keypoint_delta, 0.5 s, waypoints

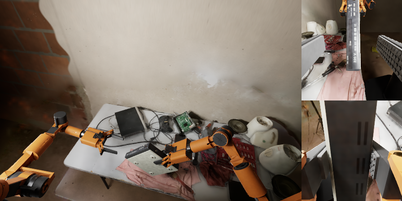R 35 674 337, -64 75 16, 25 1 97, 34. L -154 650 391, 96 13 -25, -25 0 -97, 71. Base. Camera 943, 0 66 75, 100 0 0

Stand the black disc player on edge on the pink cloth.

R433501522595550507577549441 L498496501498504495500502504 B500500500
